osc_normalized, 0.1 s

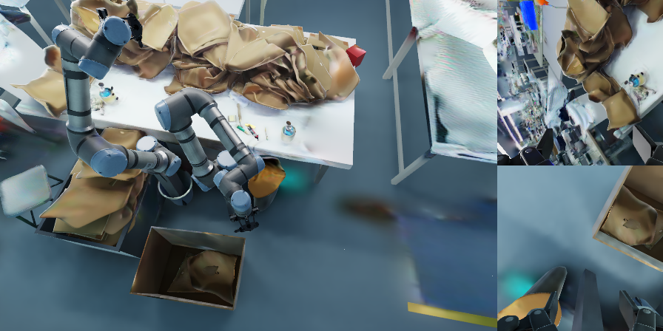R -281 -382 894, 6 -4 -100, -49 87 -7, 70. L 162 248 1495, 57 64 -52, -49 -24 -84, 88. Camera -621 -458 2162, 44 8 -89, 20 -98 1

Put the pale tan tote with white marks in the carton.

[0.167, -0.121, 0.076, -0.007, -0.007, 0.067, -0.59, 0.000, 0.000, 0.000, 0.000, 0.000, 0.000, -1.00]
